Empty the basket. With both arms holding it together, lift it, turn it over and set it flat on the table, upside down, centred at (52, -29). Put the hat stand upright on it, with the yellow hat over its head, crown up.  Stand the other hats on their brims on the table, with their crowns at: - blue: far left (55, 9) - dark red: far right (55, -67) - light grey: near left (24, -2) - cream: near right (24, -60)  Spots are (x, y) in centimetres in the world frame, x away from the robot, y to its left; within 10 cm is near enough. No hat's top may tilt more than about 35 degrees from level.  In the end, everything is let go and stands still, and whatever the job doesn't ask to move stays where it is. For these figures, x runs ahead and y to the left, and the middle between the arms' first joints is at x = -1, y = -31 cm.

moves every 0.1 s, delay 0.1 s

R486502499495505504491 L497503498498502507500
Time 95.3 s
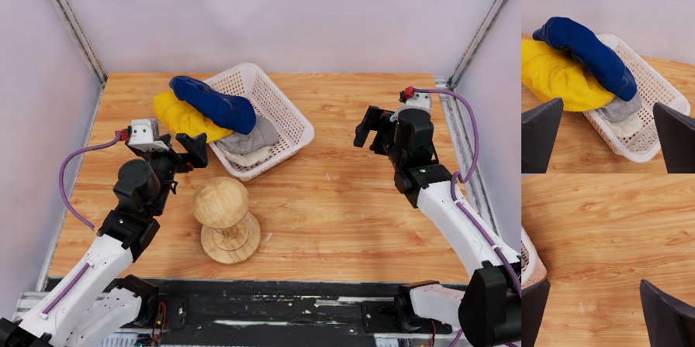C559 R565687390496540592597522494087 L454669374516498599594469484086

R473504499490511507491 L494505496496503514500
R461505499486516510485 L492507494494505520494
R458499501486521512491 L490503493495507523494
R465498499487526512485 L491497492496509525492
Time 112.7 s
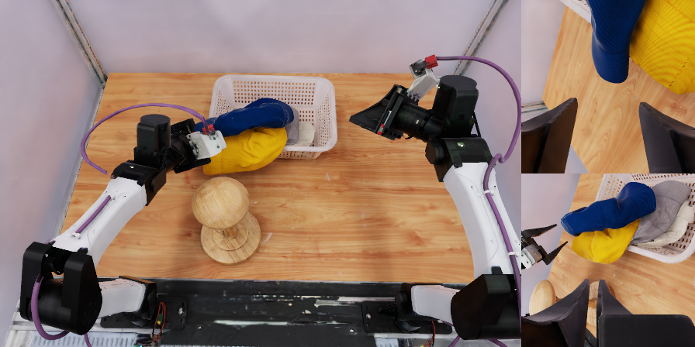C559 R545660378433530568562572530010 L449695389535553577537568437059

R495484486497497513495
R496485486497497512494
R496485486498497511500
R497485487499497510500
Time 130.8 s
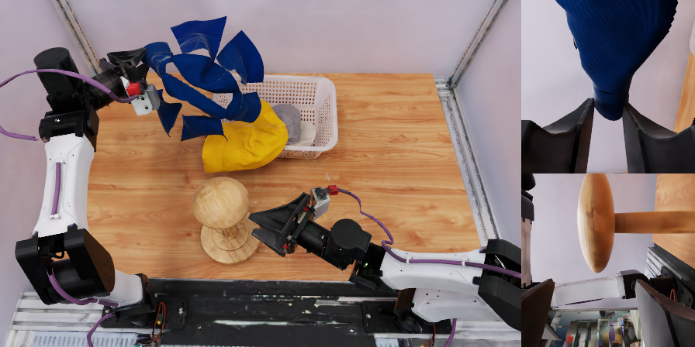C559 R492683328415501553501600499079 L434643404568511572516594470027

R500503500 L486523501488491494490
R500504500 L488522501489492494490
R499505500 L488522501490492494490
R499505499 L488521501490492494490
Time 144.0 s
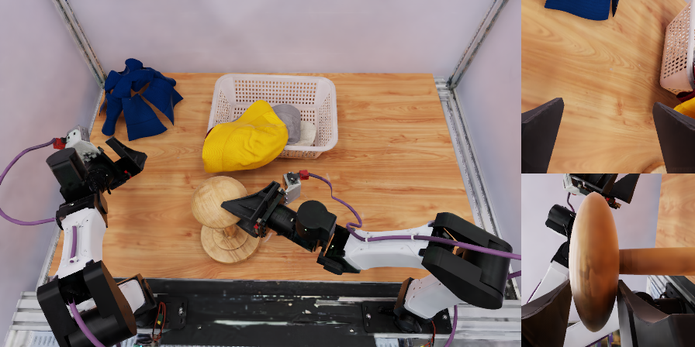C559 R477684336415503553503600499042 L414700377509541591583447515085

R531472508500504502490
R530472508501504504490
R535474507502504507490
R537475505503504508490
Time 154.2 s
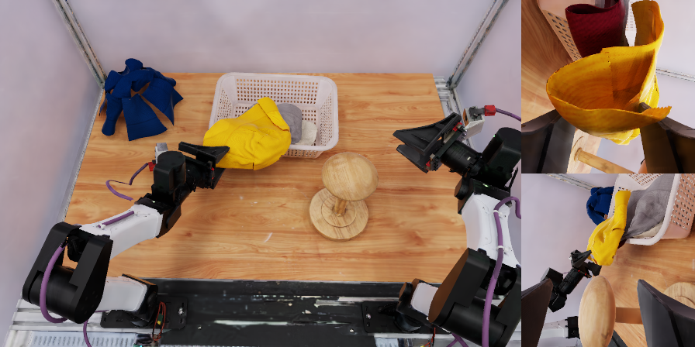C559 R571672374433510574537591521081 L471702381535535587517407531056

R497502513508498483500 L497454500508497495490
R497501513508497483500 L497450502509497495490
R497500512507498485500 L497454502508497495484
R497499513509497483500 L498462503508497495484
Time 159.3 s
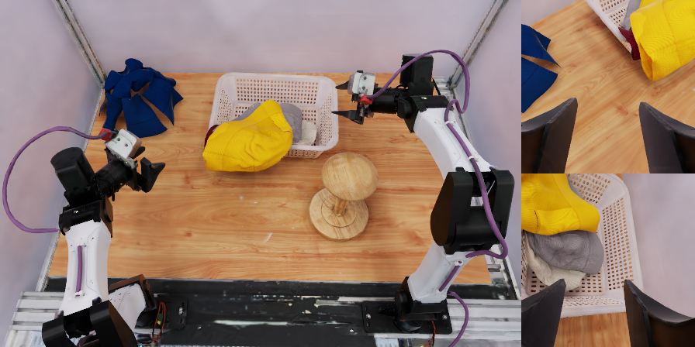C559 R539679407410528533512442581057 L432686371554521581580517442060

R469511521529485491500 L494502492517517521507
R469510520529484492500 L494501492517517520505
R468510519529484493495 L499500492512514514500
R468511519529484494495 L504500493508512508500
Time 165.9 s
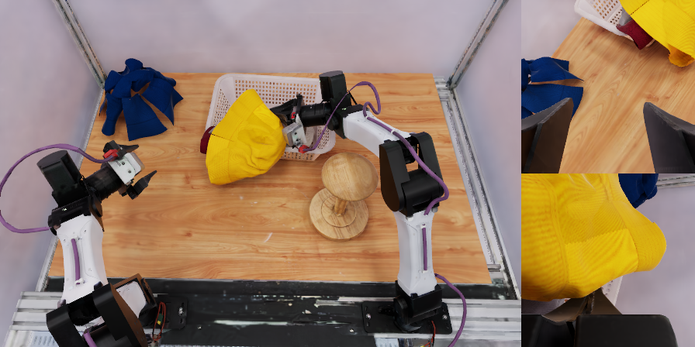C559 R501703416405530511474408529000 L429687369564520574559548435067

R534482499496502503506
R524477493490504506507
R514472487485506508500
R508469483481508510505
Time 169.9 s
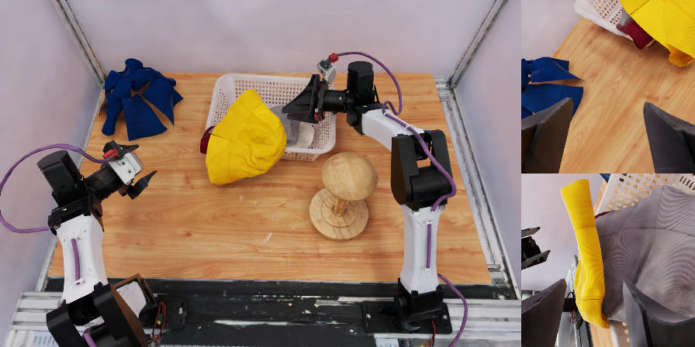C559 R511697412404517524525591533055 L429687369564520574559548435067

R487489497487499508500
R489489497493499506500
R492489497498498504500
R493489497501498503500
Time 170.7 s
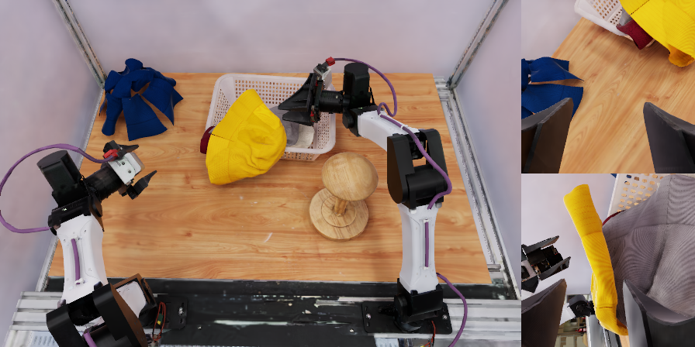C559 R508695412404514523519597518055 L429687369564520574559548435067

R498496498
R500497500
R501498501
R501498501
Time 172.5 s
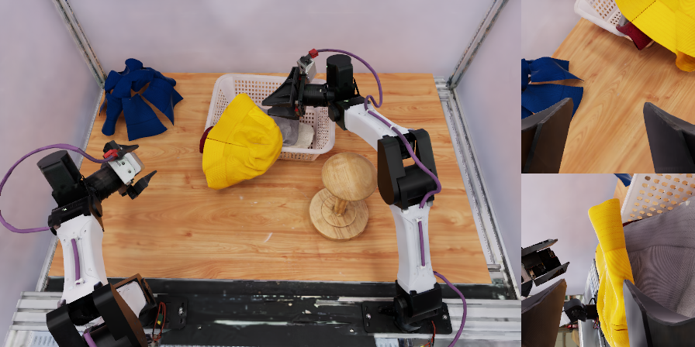C559 R498692413404517521522595524055 L429687369564520574559548435067

R484516500495501497500
R485516500495501498500
R485516502495501498500
R485517501494501498500
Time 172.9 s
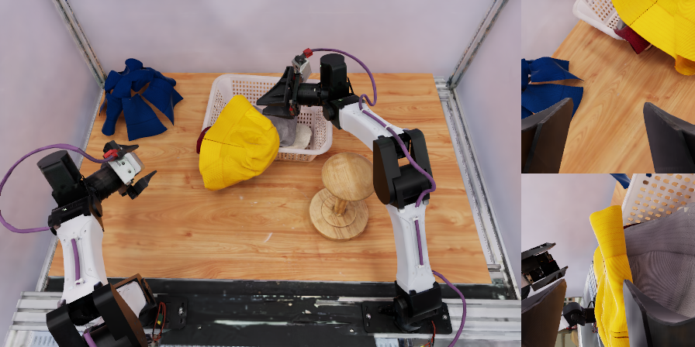C559 R494692414404517521522594524055 L429687369564520574559548435067

R485516501494501498500
R485515500494501498500
R488515500494502498500
R491514499494502498500
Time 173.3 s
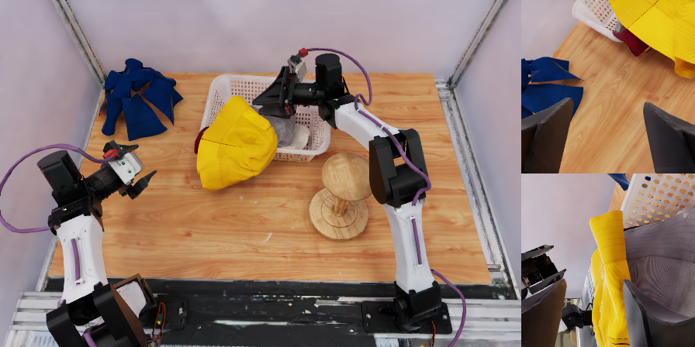C559 R491693415404517521522594525055 L429687369564520574559548435067

R493515499493502498500
R494514499493501498500
R494514499493501498460
R494515499493501498460
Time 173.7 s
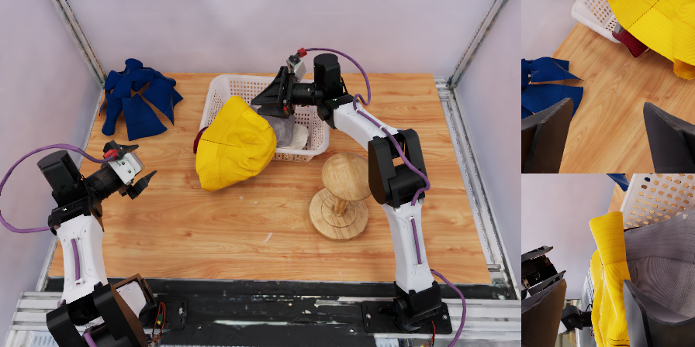C559 R491693415404518521523594525045 L429687369564520574559548435067

R495514498494501499460
R497510498495501499483
R500506499497501500490
R503503500
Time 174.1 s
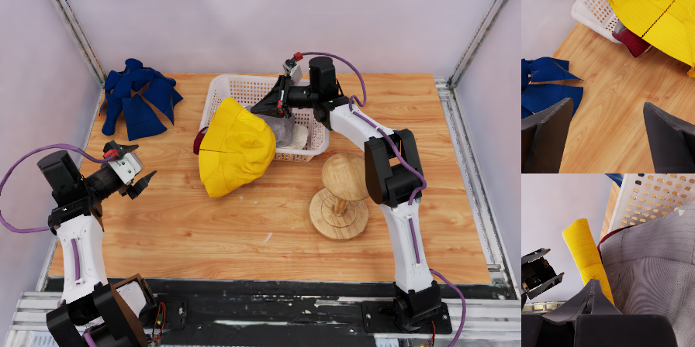C559 R489696414404520521524595520000 L429687369564520574559548435067

R503503500
R503503500
R503503500
R503502500
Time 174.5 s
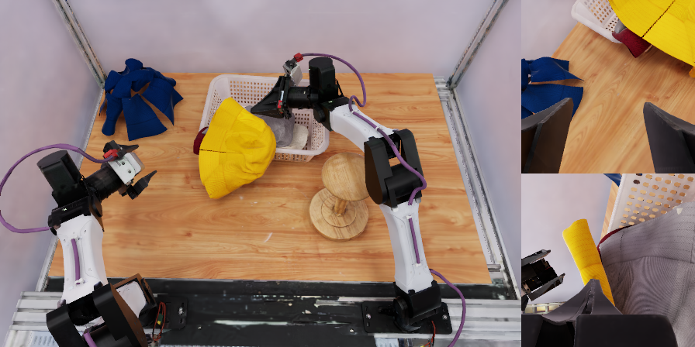C559 R489696414404520521524595519000 L429687369564520574559548435067

R502499500
R502497501
R502497501
R502496501
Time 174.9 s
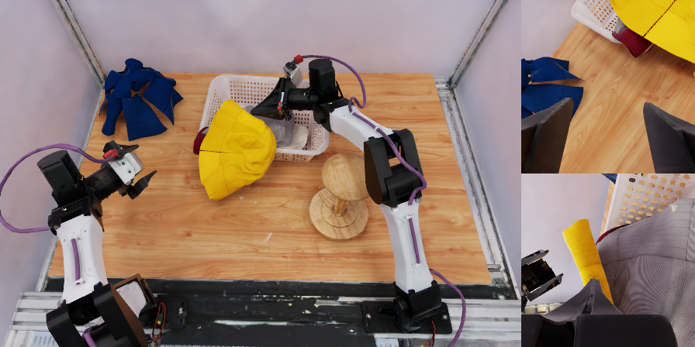C559 R489697414404521521525595518000 L429687369564520574559548435067

R501497500
R501497500
R500497500
R500497500
R500497499
R500497499
R500497499
R509490499502499499514 L509512496498504500500
R518483498503500497507 L518523492497509501500
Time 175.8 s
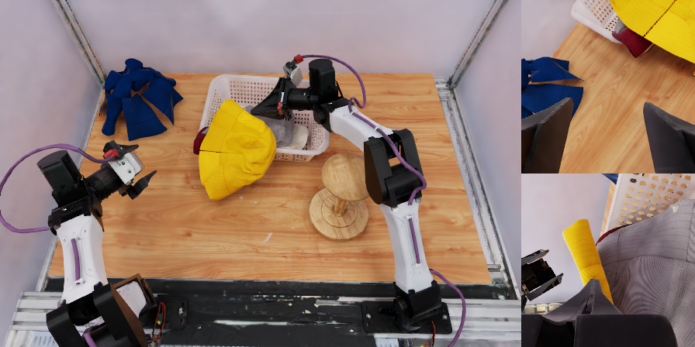C559 R489697414404520521524595519000 L429687369564520574559548435067

R525476497504500496507 L526535488496513502500
R523475497504501496500 L524534488496512501500
R525467496505501496505 L527536486496514501496
R526465493506500496505 L528534485497515501500
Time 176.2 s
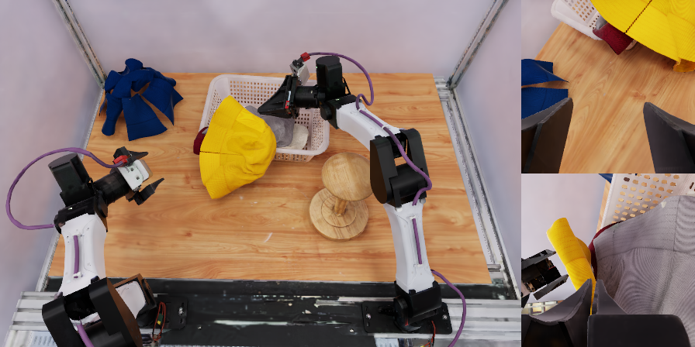C559 R496695415405523522527594521007 L433695368569524568553547429067

R529466491506500495500 L534539482496518501500
R523471492505500496500 L529532484497515500500
R524472492509500495505 L528533485497515500500
R524474490514500494505 L528533488498515500500
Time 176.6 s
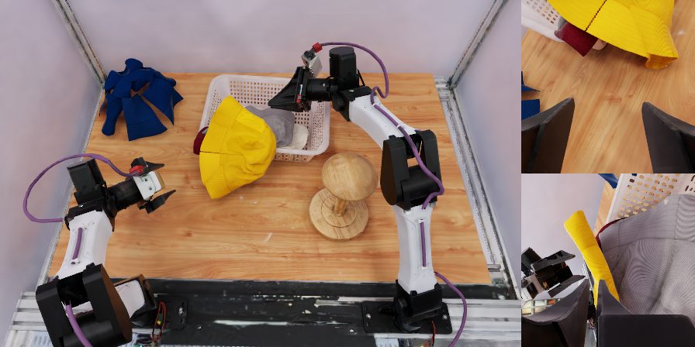C559 R502689415406525524530592524011 L439704365576528559544545422064

R523476489515499494500 L529534489498515500500
R527474487519500493506 L530537492499515500500
R532473487522500492505 L528536496502514500500
R527478488519500493500 L522527499503511500500
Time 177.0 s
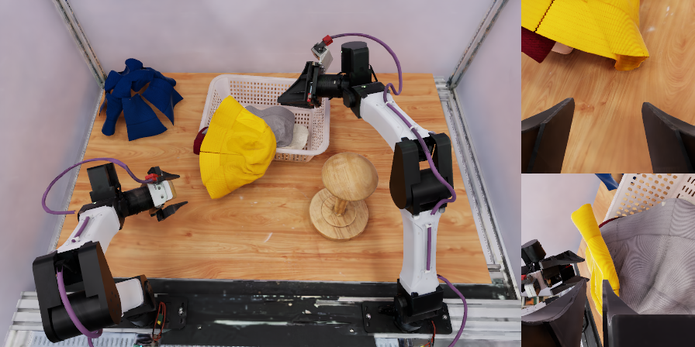C559 R508685413407526527534586537018 L446715363582532547533539414064

R529477488521500491506 L514516499504508500500
R531477488523500490506 L507502500506504500500
R535479485524500488509 L505497499506503500500
R539477486526501487505 L506499497504503499500
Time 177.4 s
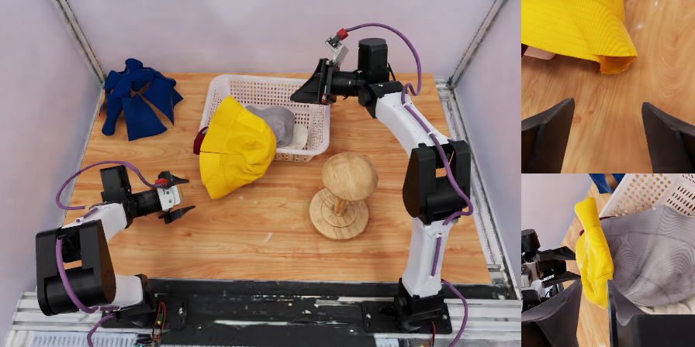C559 R518679410409526532540573555026 L449720364585532543528541413064

R540475486527501486508 L506500495502503499500
R540477486527501485506 L506500494501503499500
R539481486526501484509 L506500494501503499500
R538484486525501484506 L505499496501503499500
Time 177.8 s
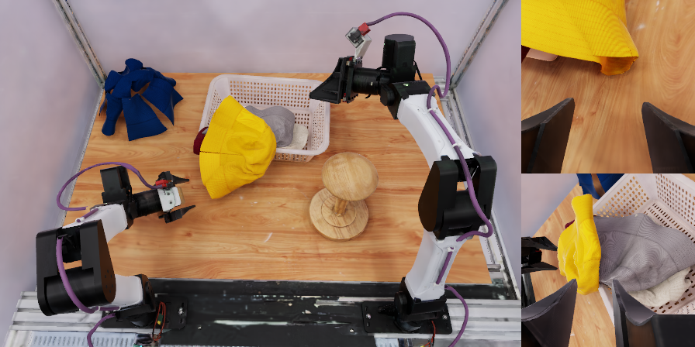C559 R528672407411526539546554571035 L450721364585532543528542413064

R537488485524501483509 L504498497
R536489485524501483505 L502497499
R533492485523500482506 L501498499
R531493486523500481500
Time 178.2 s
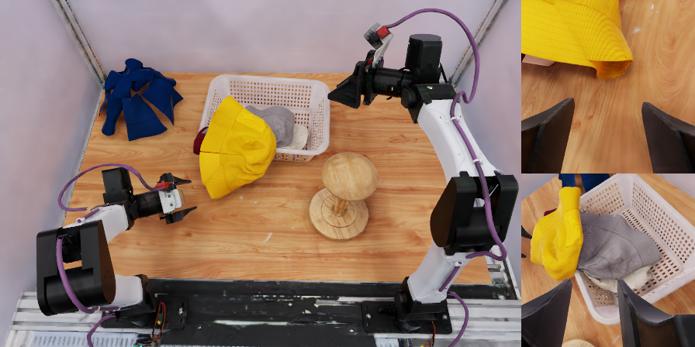C559 R540666403415526546552524582045 L451720363586530541526543413064

R528496487523500480505
R527499486522500480500
R526500486521499480500
R526500487521499480500
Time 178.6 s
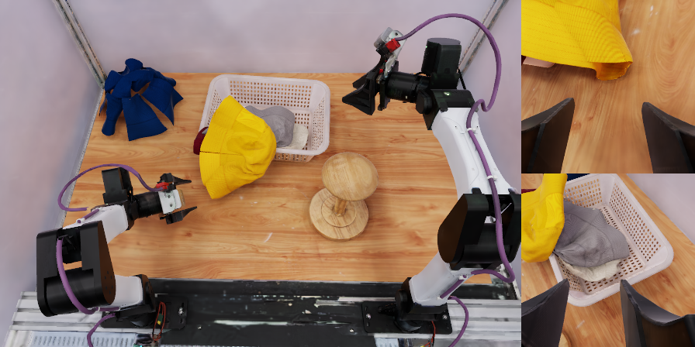C559 R546664400418528550552499585049 L451720363586530541526543413064

R525501487521499479505
R524503486521499479505
R518504489514500484500
R517503490513500485500
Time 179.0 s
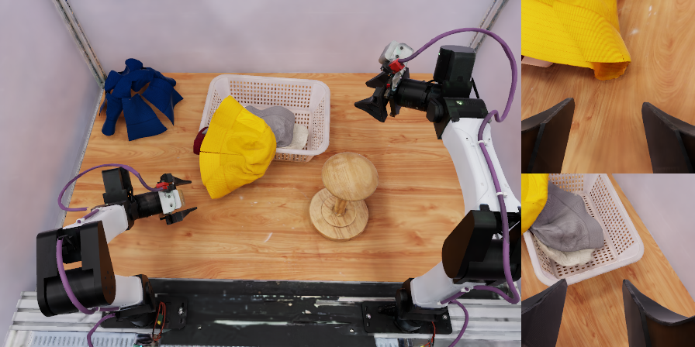C559 R553663397422530554547472584054 L451720363586530540526542413064

R516504492511500486500
R517506491510501486500
R514505492507501489500
R512504492506501490500
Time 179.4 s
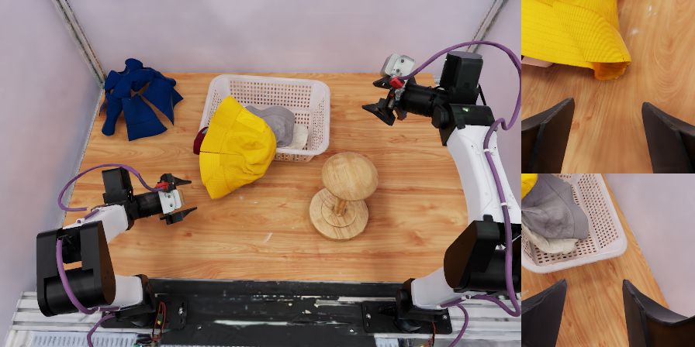C559 R556663396424531557541455579054 L451720363586530540526542413064

R511504492505501491500
R512506491505502490500
R513506490505502490500
R513505491505502491500
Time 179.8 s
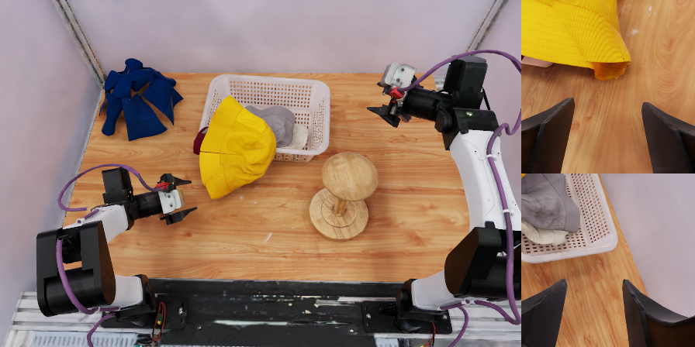C559 R558663395425531559537446576054 L451720363586530540526542413064

R510504493503502493500
R508505495500502495500
R505506496498502497500
R505506496497502498500
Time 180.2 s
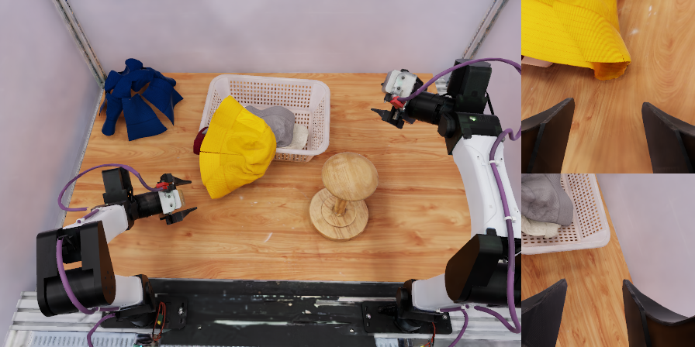C559 R560662394427532560533439572054 L451720363586530540526542413064

R505506496496503498500
R505506496496503499500
R504505496497503499500
R503502497
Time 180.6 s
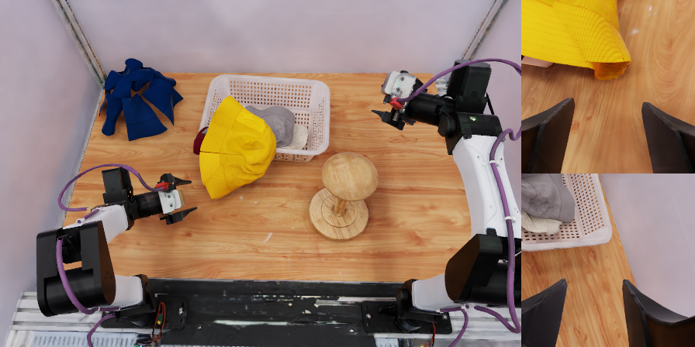C559 R561663393428533560533440573054 L451720363586530540526542413064

R501501498
hold
R500502500
R500502500
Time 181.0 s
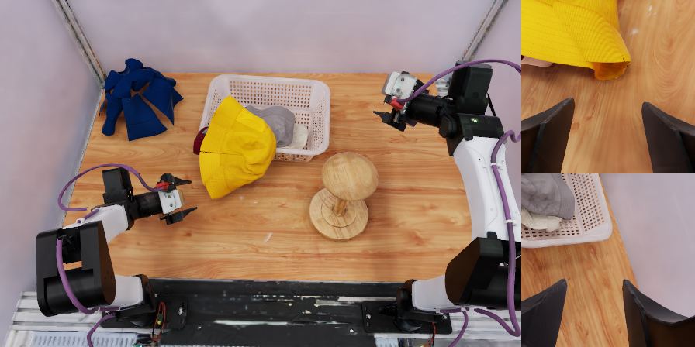C559 R561664393429535561534440573054 L451720363586530540526542413064

hold
hold
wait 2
L508504505
L517508509500499500500
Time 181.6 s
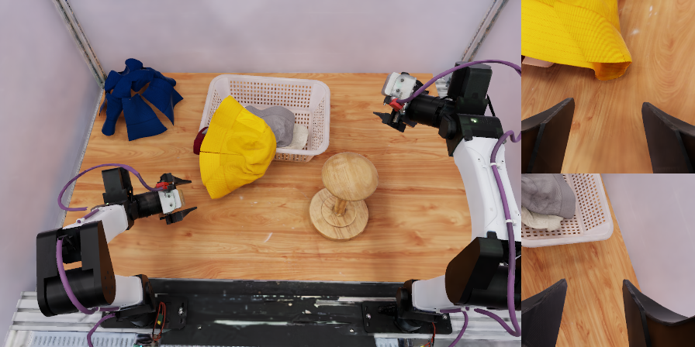C559 R561664393429535561534440573054 L451720363586530541526542413064

L524512512500498500494
L525520512498496500494
L520521512497494500500
L516517514498493501500
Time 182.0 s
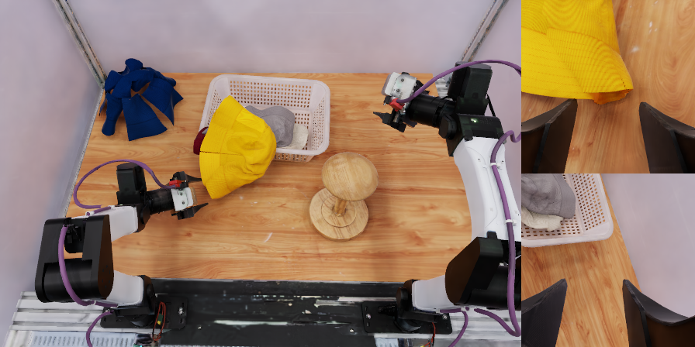C559 R561664393429535561534440573054 L459722366588529538523543413059

L513513514499493501500
L511512511499494501500
L509512508498494501500
L505510505499495501500
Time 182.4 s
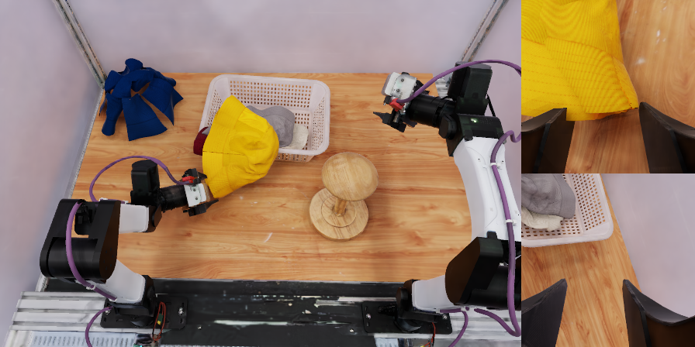C559 R561664393429535561534440573054 L465724369587529539525543413059

L504509504499496501500
L503509504499496501500
L505510504499497501500
L506510504499497501500
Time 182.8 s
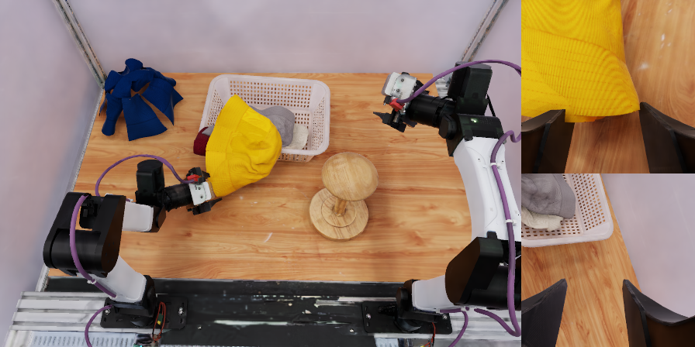C559 R561664393429535561534440573054 L467725371587529540526543414059

L506509504499497501500
L504508504499497501500
L502506503499497501500
L500506503499497501500
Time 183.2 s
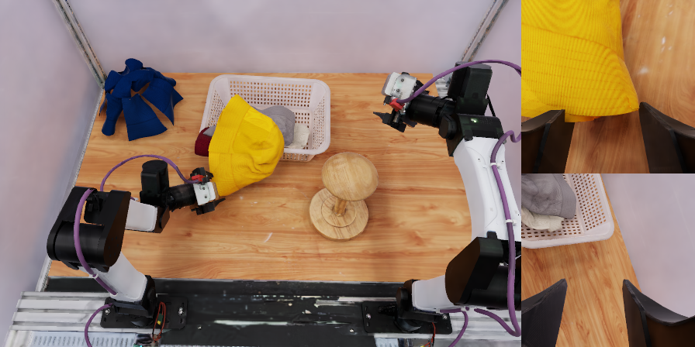C559 R561664393429535561534440573054 L469726371586530541526543414059

L500506502499497501500
L500505502499497500460
L500505501499498500460
L500505500499498500460
